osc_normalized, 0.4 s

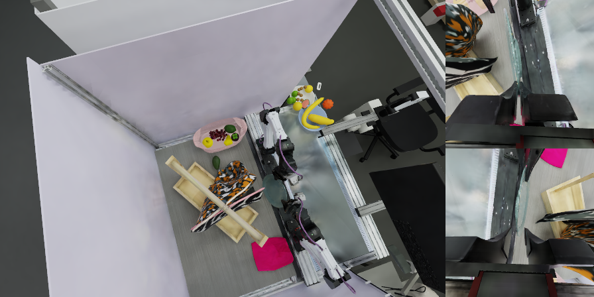R 33 -87 237, 8 68 -72, 96 13 24, 31. L 42 52 191, 3 -79 -61, -95 17 -27, 3. Camera 389 -95 1432, -7 -22 -97, -95 30 0

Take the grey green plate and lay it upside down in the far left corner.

[0.206, -0.236, 0.353, 0.003, -0.039, -0.184, 0.25, 0.018, 0.204, 0.142, 0.058, 0.311, 0.338, 1.00]
